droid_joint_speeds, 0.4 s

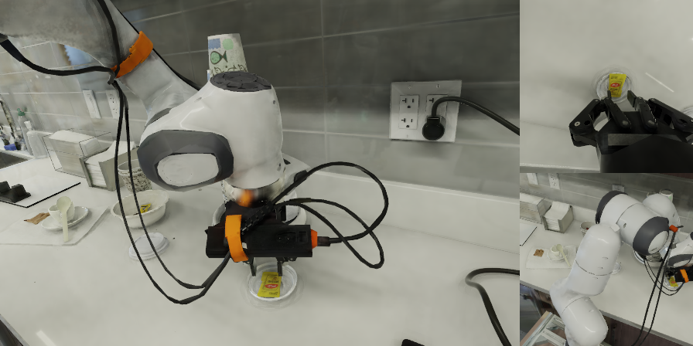R joints -26 22 4 -127 22 153 -78, 533 -199 48, 15 14 -98, -59 81 2, 44. Camera 215 -515 423, 67 64 -39, 65 -75 -11

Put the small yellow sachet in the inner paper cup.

[-0.02, 0.06, 0.02, 0.00, 0.03, 0.06, -0.04, 0.50]
